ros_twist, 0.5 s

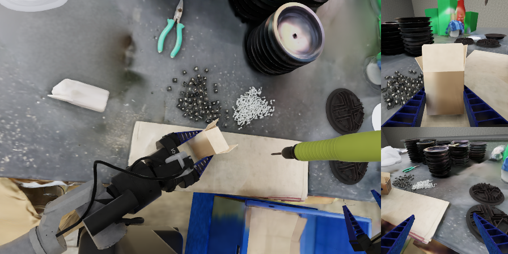R 240 -408 138, 88 39 -28, 40 -92 -4, 103. L 348 -25 50, 57 -82 -7, -82 -57 -1, 58. Camera 268 233 698, 17 -31 -93, 7 -94 33

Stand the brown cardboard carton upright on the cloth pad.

right_twist: {linear: {x: 0.000, y: 0.000, z: 0.000}, angular: {x: 0.00, y: 0.00, z: 0.00}}
right_gripper: {position: 0.103}
left_twist: {linear: {x: -0.005, y: 0.007, z: -0.004}, angular: {x: 0.00, y: 0.00, z: 0.00}}
left_gripper: {position: 0.054}
